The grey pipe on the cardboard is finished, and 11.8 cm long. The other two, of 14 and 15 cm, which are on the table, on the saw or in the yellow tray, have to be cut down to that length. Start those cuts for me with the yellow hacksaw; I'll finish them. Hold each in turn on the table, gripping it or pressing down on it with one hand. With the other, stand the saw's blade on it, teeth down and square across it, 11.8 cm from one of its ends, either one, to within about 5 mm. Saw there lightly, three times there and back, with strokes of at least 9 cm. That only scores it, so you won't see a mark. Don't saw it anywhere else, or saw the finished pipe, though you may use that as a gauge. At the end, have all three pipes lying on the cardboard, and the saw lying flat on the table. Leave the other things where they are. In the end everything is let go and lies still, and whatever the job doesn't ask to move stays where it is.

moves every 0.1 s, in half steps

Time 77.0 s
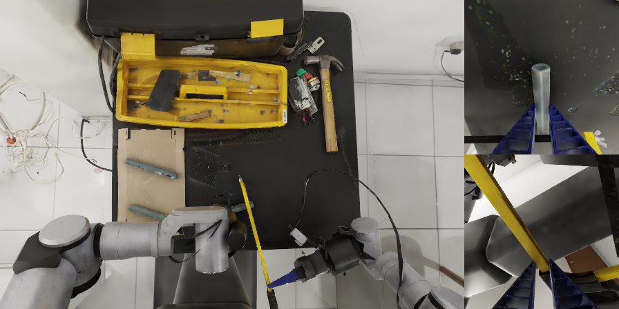C583 R539687175405505470517590459021e605625178 L516717222515599505475499597020e438640213

R509496467 L496504496
R509498471500500500490 L496504496
R507498475 L496504496
R503486490 L496504496
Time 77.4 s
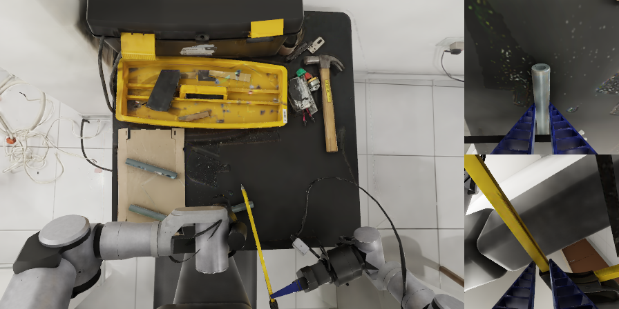C583 R541687169405505470518589459021e607623175 L516717222515599505475499597020e438640213

R502476498 L496504496
R500470504 L496504496
R499470506 L496504496
R499482506 L496504496
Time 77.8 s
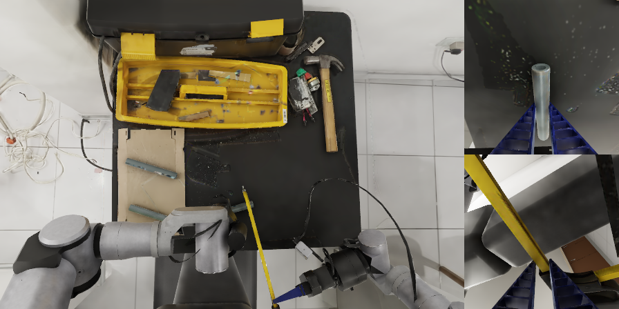C583 R541682168405505470518589459021e610619173 L516717222515599505475499597020e438640213

R499492506 L496504496
R499496508 L496504496
R499496508 L496504496
R499498506 L496504496
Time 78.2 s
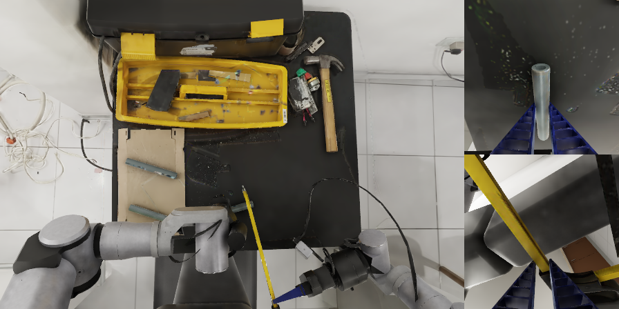C583 R541682168405505470518589459021e610619173 L516717222515599505475499597020e438640213

R500498504 L496504496
L496504496
L496504496
L496504496
L496504496
L496504496
L496504496
L496504496
L483498494
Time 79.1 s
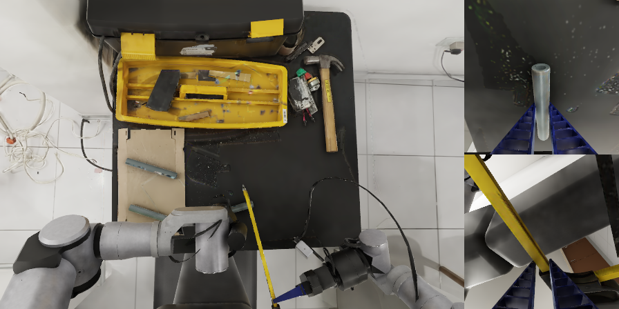C583 R541681169405505470517590459021e610618173 L516717222515599505475499597020e437640213

L469492489
L452488485
L446484482
R504498518501502494490 L437486493498508500490
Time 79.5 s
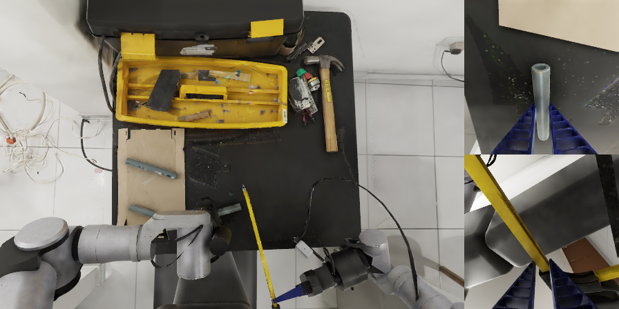C583 R541681169405506471518589459021e611618173 L505715219514599504476499597020e428638212

R508496535503504486490 L436488503498516500490
R507496531503504488490 L453490511500512498490
R508492535503504486490 L456490519502514498490
R511492549504504477490 L446490524500520498490
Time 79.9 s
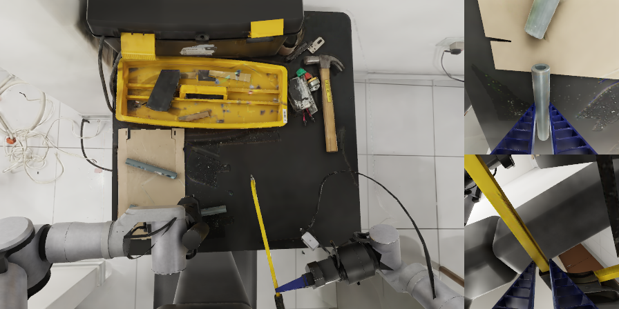C583 R543681177405518474527587460021e615611174 L493714221514599502488500599020e416633214

R512490557506506477490 L439490529500520500490
R508488555506506479490 L443490528502520498490
R508490557506506477490 L441490528502520498490
R506488558506506477490 L441490528500520500490
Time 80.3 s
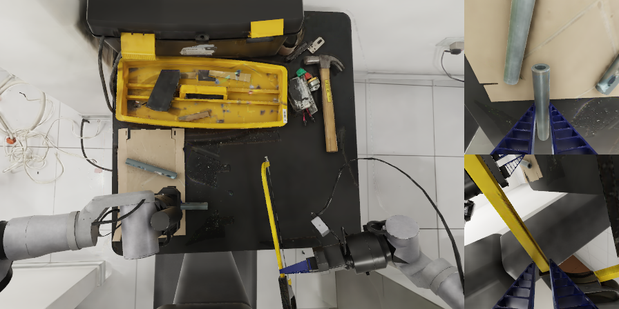C583 R546679189409535479540583462021e620600177 L480712227514599499503500600020e405624216

R504488558504506477490 L443490528500520498490
R504490558503508476490 L439492531502520498490
R504490558506508477490 L437492531502520500490
R502490556504508477490 L441492528500520500490
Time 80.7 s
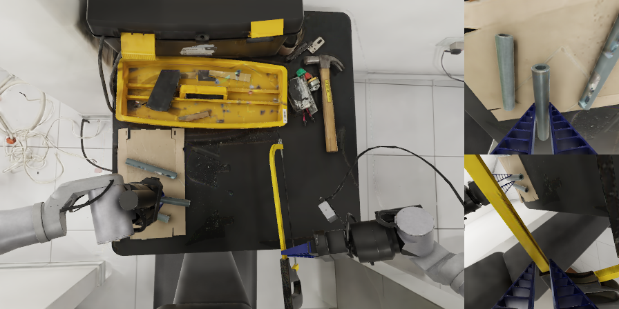C583 R547677201415550485552576460021e622590180 L467711232515599497519500598020e397615217

R500492562503508476490 L439492531500520500490
R500492556504508477490 L444494526500516500490
R498492561504510477490 L466512518500510500490
R497494569503512474490e499478514 L485528508
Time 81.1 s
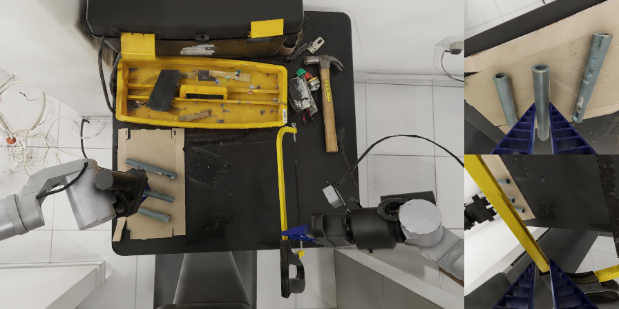C583 R547676213425565492562566457021e622583184 L458712237515599496529500596020e393609216

R495494553504508481490 L494524501
R491496553502512482490 L498522496
R493504565499520474490 L502522496
R491498549504512483490 L501516494
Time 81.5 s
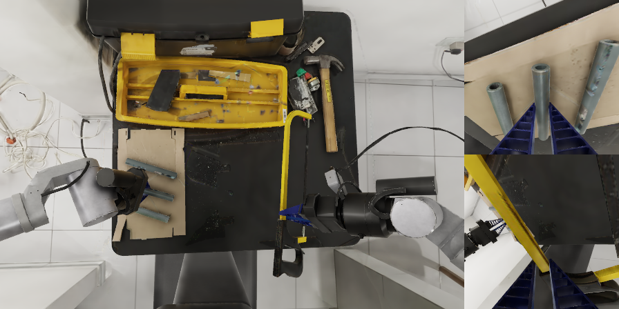C583 R546676225435576499567556450021e622581188 L457716237514599496529500596020e394611216

R486500542502512484490 L502506496
R485512552498522476490
R472510563500526480490 L502500496500502500516
R469516551498528482490 L502500496500502500516
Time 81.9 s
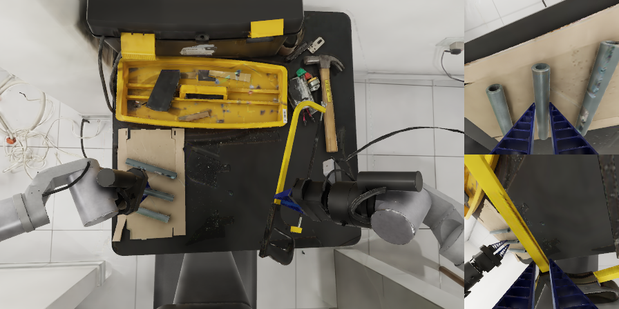C583 R544679234449586507565543437021e620583194 L457716237514599496529500596027e395612216

R468524540498530484490 L502500496500502500513
R465528532497530486490
R466534518495530488490 L502480498
R465536514497530488490 L500458500
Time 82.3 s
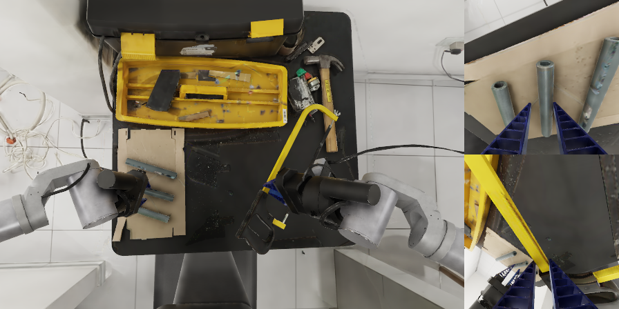C583 R539685240461591514554535424021e618591199 L457715236514599495530501595034e394611216

R466540504495532490490 L497438506
R466540498493532493490 L493430507
R473540491491530493490 L483430506
R477536490493526493490e470566501 L475432507
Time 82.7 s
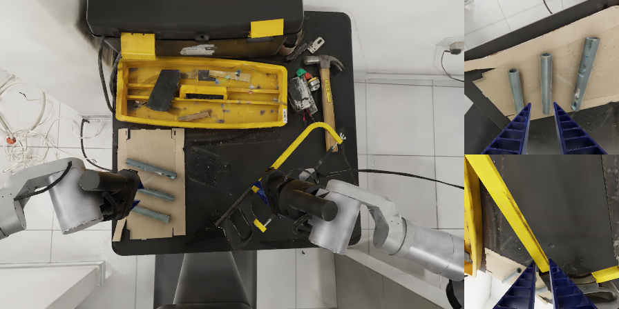C583 R533694240474595517536526410020e612605203 L454701236514599495530501596034e389602215

R483528494495520492490e474552499 L477446506
R483528494491524493490 L483454506
R485534493487528489490 L483458506
R487536491483528488490 L489474507
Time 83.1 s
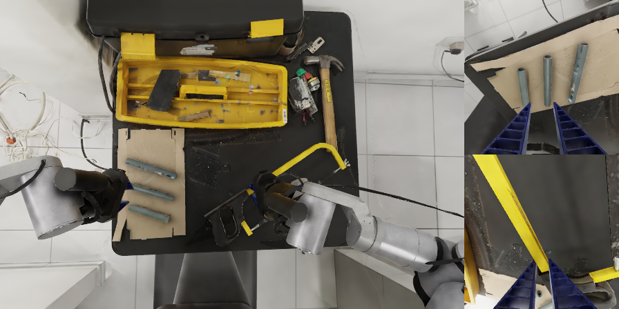C583 R531701237485598513520516403019e605615205 L450692236514599495530501595034e385594214

R489530495480526486490 L499490506
R494528499480524486490 L502496502
R496526500480522486490 L500496504
R498532500487514491490 L500498504
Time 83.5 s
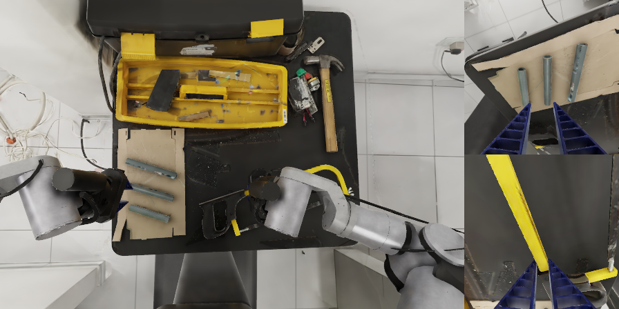C583 R531707236496600500504500400018e597622210 L450692236514599495530501595034e385594213

R496534504496506498490 L500498504
R498532500e487520489
R496526500e489520489
R494520503
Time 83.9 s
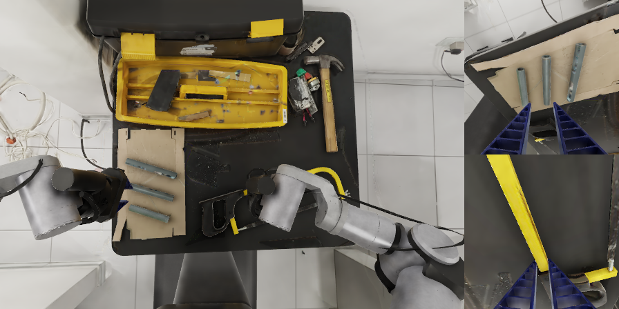C583 R531713236497600498503498400018e594625209 L450692237514599495530500595034e385593213

R494516505
R498514504
R498512500
R496512502
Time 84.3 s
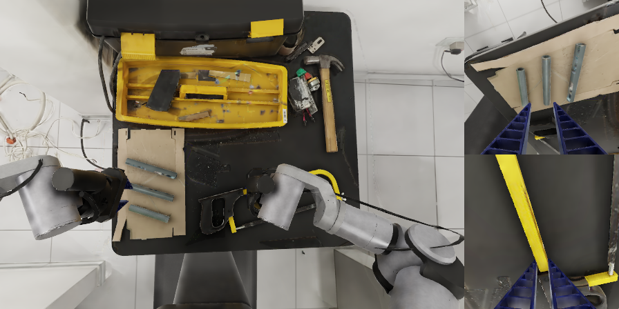C583 R531715236497600499503499400018e593626208 L450692237514599495530500595034e385593213

R496512502
R496512502
R496510502
R496506502500500500518
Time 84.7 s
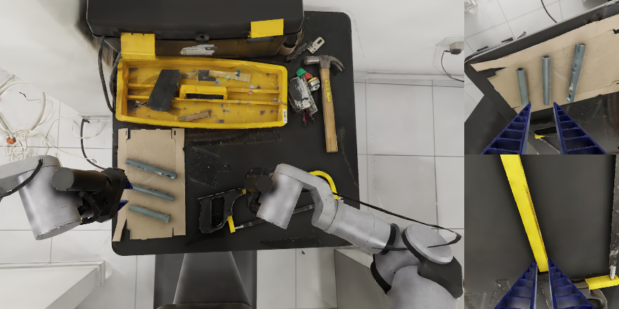C583 R531717236497600499503499400018e593626208 L450692237514599495530500595034e385593213

R498504502500500500518
R498504500500500500515
hold
hold
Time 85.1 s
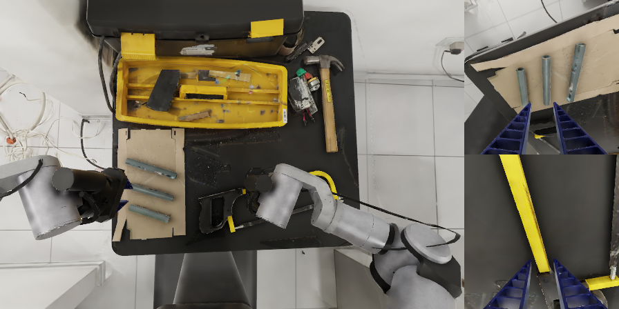C583 R531717236497600498503498400034e593626208 L450692237514599495530500595034e385593213

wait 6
R500476500
R500452500
R507434505
R513428505
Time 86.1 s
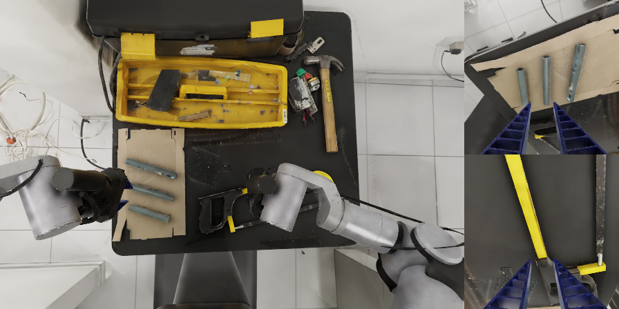C583 R531708236497600498503498400034e595623209 L450692237514599495530500595034e385593213

R525416505
R535408504e537464492
R531424505e531472491
R522446502
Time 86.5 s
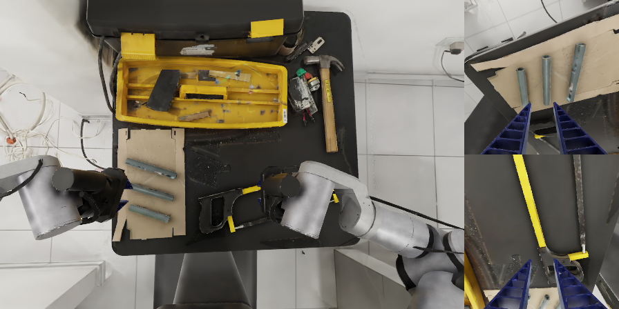C583 R537692236496600498503498400034e601617209 L450692237514599495530500595034e385593213

R512472501
R504490504
hold
hold
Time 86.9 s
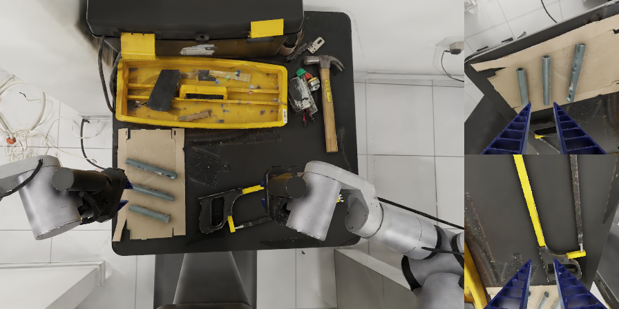C583 R538690236496600498503498400034e603615209 L450692237514599495530500595034e385593213

hold
hold
hold
hold
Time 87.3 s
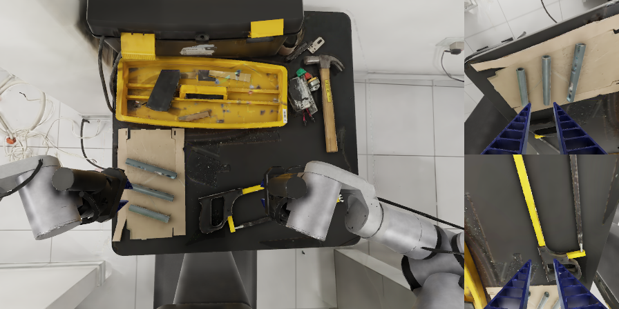C583 R538690236497600498503498400034e603615209 L450692237514599495530500595034e385593213

hold
hold
hold
hold
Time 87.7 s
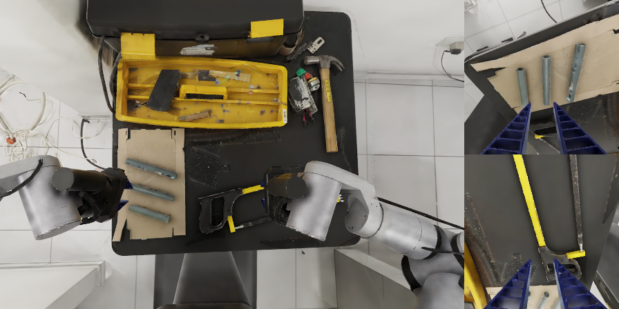C583 R538690236497600498503498400034e603615209 L450692237514599495530500595034e385593213

hold
hold
hold
hold
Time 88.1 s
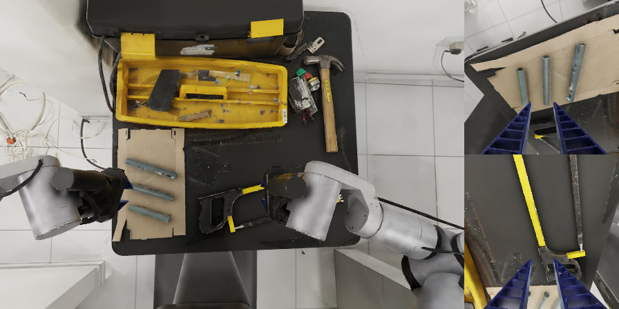C583 R538690236497600498503498400034e603615209 L450692237514599495530500595034e385593213

done
